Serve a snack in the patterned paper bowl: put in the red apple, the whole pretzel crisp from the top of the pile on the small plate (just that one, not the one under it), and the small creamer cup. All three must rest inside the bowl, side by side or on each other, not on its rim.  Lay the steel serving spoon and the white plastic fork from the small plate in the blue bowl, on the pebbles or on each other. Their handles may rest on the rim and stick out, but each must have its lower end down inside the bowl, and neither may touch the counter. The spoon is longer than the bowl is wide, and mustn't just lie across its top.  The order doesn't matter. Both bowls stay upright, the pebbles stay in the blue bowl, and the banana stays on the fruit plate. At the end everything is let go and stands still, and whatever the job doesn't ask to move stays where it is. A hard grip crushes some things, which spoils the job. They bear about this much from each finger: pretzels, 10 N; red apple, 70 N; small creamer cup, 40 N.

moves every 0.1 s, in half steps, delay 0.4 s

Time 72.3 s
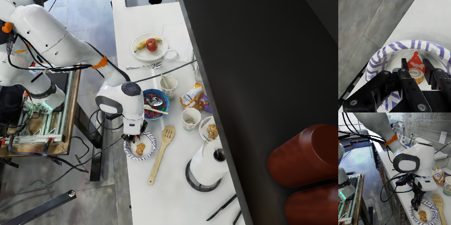C563 R467748339493598481571518568028e387611391

hold
hold
hold
hold
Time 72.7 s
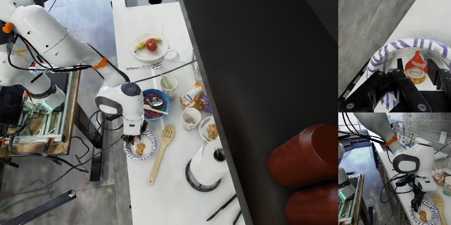C563 R467748338493598479570519568040e387612391

hold
hold
hold
hold
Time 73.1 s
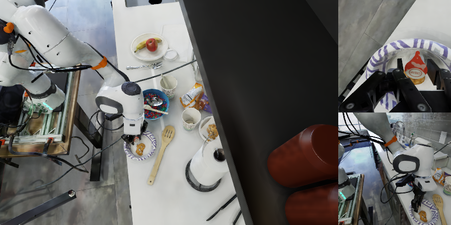C563 R467749338493597479570520569040e387612391

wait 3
R503470506
R504442512
R505392517
R502352524
R507352572506504501540
R515368619512506500540
R522404665516508499540
R526432688518510499536
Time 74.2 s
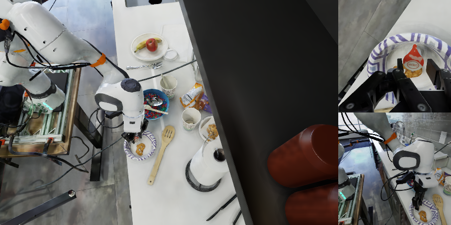C563 R468742339495597478570519568040e384610392

R526448692520510499526
R526454690520510499517
R525454684520512499508
R527452682520512499500
